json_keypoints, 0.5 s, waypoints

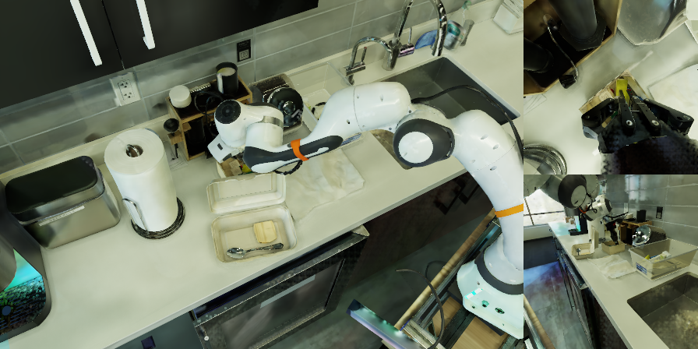R 753 194 57, 13 -27 -95, -82 -57 5, 12. Camera 106 758 1164, 42 -41 -81, -70 -72 0
{"arm": {"points": [737.9, 226.9, 171.0, 766.1, 203.1, 55.7, 740.1, 185.0, 57.4]}}

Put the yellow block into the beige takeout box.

{"arm": {"points": [741.3, 224.6, 154.6, 783.2, 208.1, 39.0, 731.4, 173.1, 42.2]}}
